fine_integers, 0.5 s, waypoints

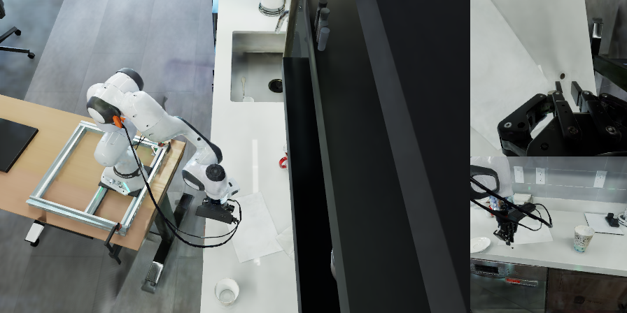R 473 -100 39, 0 0 -100, -100 -3 0, 21. Camera 758 -748 1570, -17 52 -84, 95 31 0
47294,-10047,3925,22592,-21822,57,2104

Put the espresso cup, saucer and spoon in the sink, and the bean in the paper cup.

47357,-11181,1453,21667,-22707,34,2082
